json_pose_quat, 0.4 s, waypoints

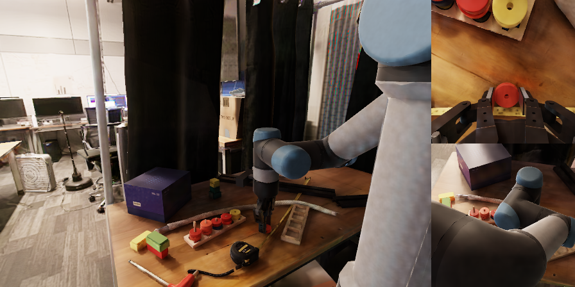R 402 -30 25, 0 0 -100, 35 -94 0, 33. Camera -8 447 444, 79 -57 -24, -59 -81 -3
{"arm": {"position": [0.402, -0.030, 0.025], "rotation": [0.001, -0.984, -0.175, 0.002], "gripper": 0.033}}

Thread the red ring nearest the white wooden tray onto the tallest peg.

{"arm": {"position": [0.414, -0.004, 0.066], "rotation": [-0.002, -0.964, -0.265, -0.001], "gripper": 0.000}}
